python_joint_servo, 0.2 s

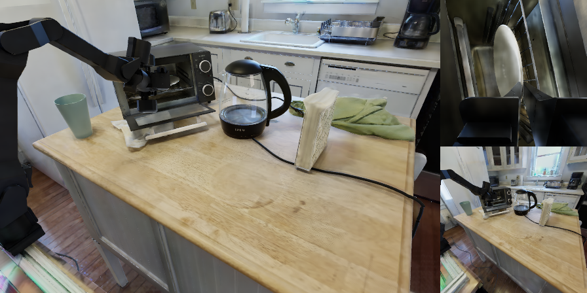R joints 5 115 75 8 -23 77, 541 113 113, 75 45 -48, -41 -25 -88, 1. Camera -66 -533 408, 71 44 -55, 50 -86 -3
arm.servo_j([0.082, 2.000, 1.303, 0.145, -0.398, 1.340])
arm.gripper.move(0.001)

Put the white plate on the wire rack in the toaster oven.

arm.servo_j([0.086, 2.008, 1.305, 0.145, -0.393, 1.342])
arm.gripper.move(0.000)
